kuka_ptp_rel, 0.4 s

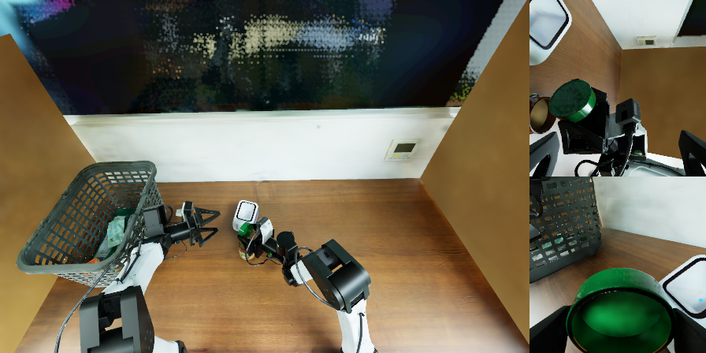R joints 31 118 45 67 -23 9, 394 72 128, 58 81 -9, 79 -58 -20, 67. L joints 13 88 55 -10 70 -46, 374 172 226, 45 -86 -23, 7 -22 97, 91. Camera -48 -7 894, 69 1 -73, 0 -100 -2

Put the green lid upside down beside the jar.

R: PTP_REL {A1 -1.16, A2 -9.49, A3 9.40, A4 -40.25, A5 8.36, A6 -4.61}
R: GRIP(56.3)
L: PTP_REL {A1 7.47, A2 -2.45, A3 19.17, A4 -21.79, A5 -15.20, A6 13.43}
L: GRIP(91.8)
